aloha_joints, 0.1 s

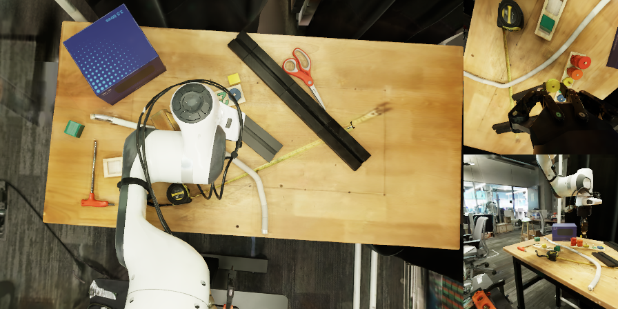R joints 2 28 0 -100 -2 129 57, 670 21 110, 2 -1 -100, 82 58 1, 35. Camera 547 -51 1023, 6 1 -100, 12 -99 0
[0.038, 0.481, -0.001, -1.738, -0.029, 2.245, 0.997, 0.43]

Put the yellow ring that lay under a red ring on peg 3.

[0.054, 0.651, -0.005, -1.506, -0.007, 2.164, 1.089, 0.00]
